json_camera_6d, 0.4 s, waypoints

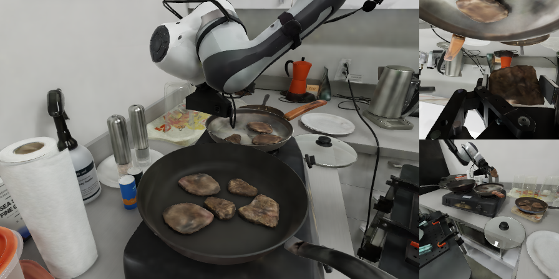R 96 -152 726, 57 8 82, -79 -24 57, 72. Camera 481, 1 -88 -48
{"arm": {"position": [0.096, -0.152, 0.726], "rotation": [-0.241, 0.968, 0.067, -0.788, -0.236, 0.568], "gripper": 0.072}}

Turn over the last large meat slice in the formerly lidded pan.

{"arm": {"position": [0.094, -0.078, 0.771], "rotation": [-0.468, 0.839, 0.279, -0.568, -0.527, 0.632], "gripper": 0.032}}
